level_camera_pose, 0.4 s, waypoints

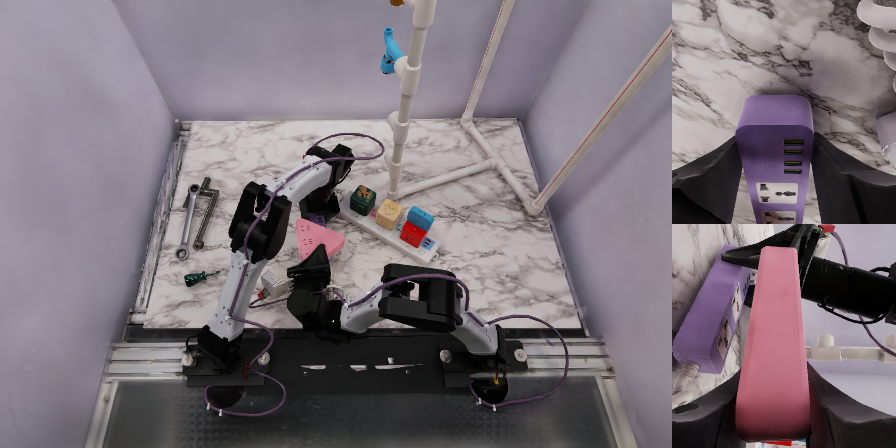R -46 872 407, -18 11 98, 8 -99 12, 30. L -64 944 548, -26 95 14, 94 22 26, 50. Camera 968, 0 87 49, 100 0 0
R488718352482511598508401512030 L484736387474595514594522526050

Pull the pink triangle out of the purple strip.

R518699351491515599504401515000 L485730385486597519598510519010
